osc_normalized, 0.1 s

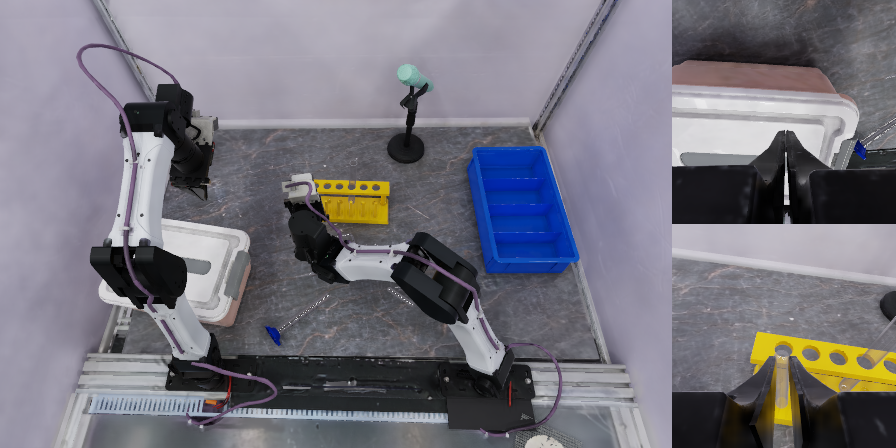R 399 93 164, 100 8 -3, 8 -99 10, 10. L 335 311 247, 24 -1 -97, -7 -100 0, 0. Camera -154 -13 967, 50 4 -87, 3 -100 -4

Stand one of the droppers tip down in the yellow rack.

[0.008, 0.003, -0.029, 0.002, -0.001, -0.008, 1.00, 0.000, 0.000, 0.000, 0.000, 0.000, 0.000, 1.00]
